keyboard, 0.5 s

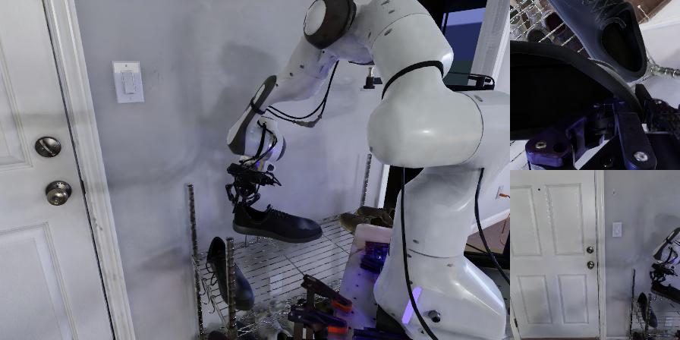R -64 495 950, -29 95 -10, -94 -27 19, 14. Camera 471, 0 34 94, 100 0 0

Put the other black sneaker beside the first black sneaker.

> a16 f18 w29 e21 x13
